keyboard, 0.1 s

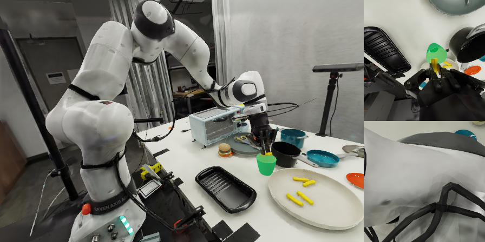R 304 381 549, 5 94 -33, 99 0 15, 20. Camera 504, -5 32 95, 99 16 0

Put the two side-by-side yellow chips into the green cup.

> w1 x19
